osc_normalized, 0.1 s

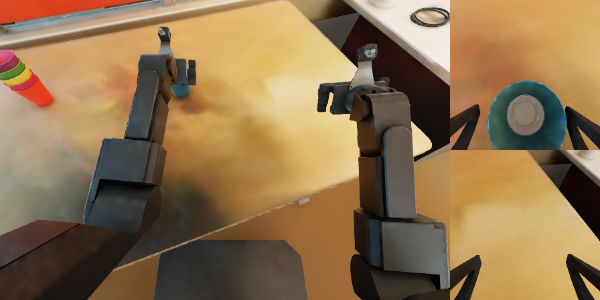R 604 -271 134, 84 -8 -54, -1 -99 14, 99. L 726 184 76, 70 0 -71, 1 -100 1, 99. Base. Camera 217 25 508, 49 0 -87, 1 -100 0

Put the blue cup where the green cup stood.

[0.000, 0.000, 0.000, 0.000, 0.000, 0.000, -0.98, -0.015, -0.003, 0.000, 0.002, 0.025, -0.001, -1.00, 0.000, 0.000, 0.000]
